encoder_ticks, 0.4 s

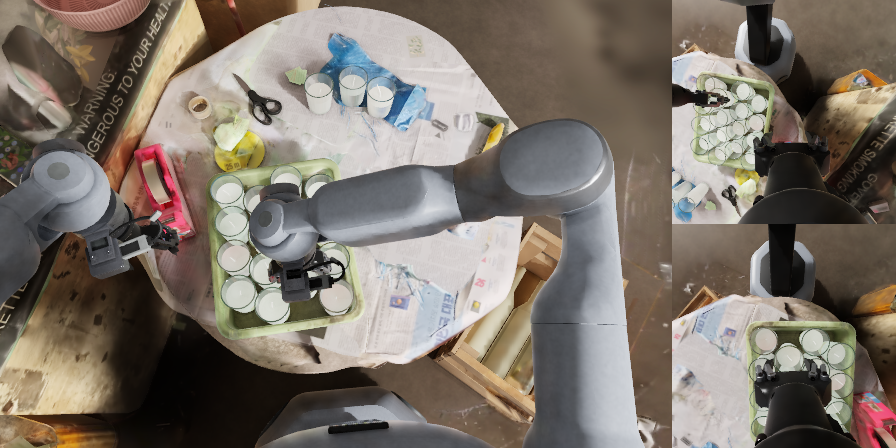R joints -142 -84 93 95 1 8 -66, 375 63 104, 0 0 -100, -9 100 0, 70. L joints 116 24 -76 -108 3 -37 69, 404 314 211, 0 0 -100, -25 97 0, 77. Camera 130 19 1038, 35 -3 -94, -10 -100 0
430,1093,3104,3133,2063,2142,1300,70,3364,2324,1178,819,2077,1623,2838,77

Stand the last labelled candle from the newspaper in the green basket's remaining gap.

381,1100,3117,3120,2021,2137,1286,55,3364,2324,1178,819,2077,1623,2838,77
